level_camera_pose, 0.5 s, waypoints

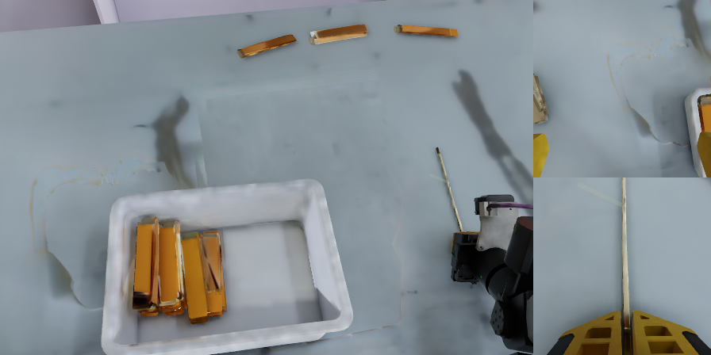R 329 691 396, -2 56 83, 100 0 2, 3. L -357 398 381, 0 88 47, 100 0 0, 93. Camera 703, 1 80 60, 100 -1 0
R582673349498556583600500502003 L411600345500588547600500500093

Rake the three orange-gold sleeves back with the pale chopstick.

R567652367473553581594534509000
